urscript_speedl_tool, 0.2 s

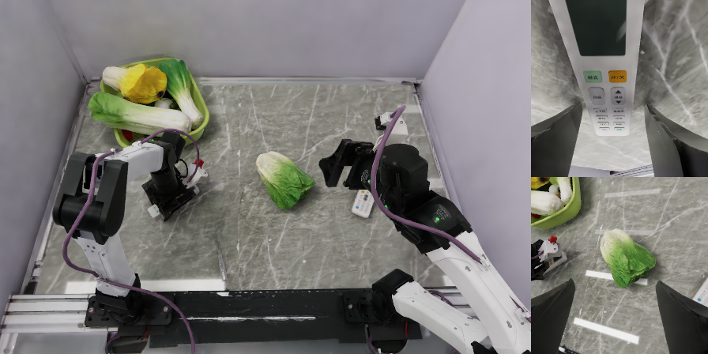R 179 661 433, -33 36 87, 92 33 21, 86. L -263 949 457, -1 100 -1, 62 0 -79, 64. Camera 961, 2 86 51, 100 -3 0

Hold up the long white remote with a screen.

speedl(in_tool([0.000, 0.000, 0.000, 0.00, 0.00, 0.00]), a=5) # right
rq_move(0) # right
speedl(in_tool([0.000, 0.000, 0.000, 0.00, 0.00, 0.00]), a=5) # left
rq_move(67) # left
